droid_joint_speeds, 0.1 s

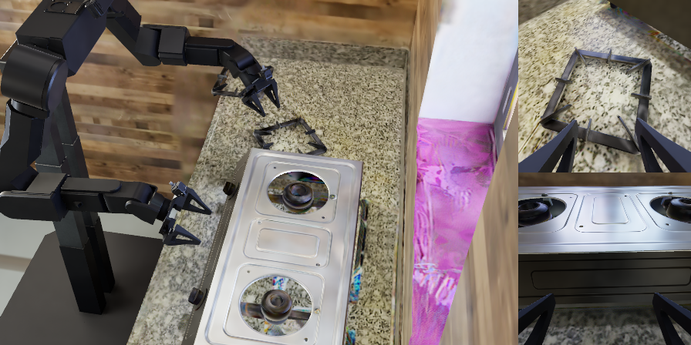R joints 17 4 -3 -114 -4 -1 29, 368 -235 128, 92 -3 -38, -3 -100 0, 99. L joints 8 -34 -3 84 31 -40 -38, 451 295 100, 62 -46 -63, -63 -78 -6, 56. Camera 709 -1320 1361, -13 72 -68, 98 18 0

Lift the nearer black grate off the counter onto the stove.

[0.00, 0.00, 0.00, 0.00, 0.00, 0.00, 0.00, 0.01, 0.19, -0.12, -0.14, -0.28, 0.02, -0.22, 0.04, 0.48]
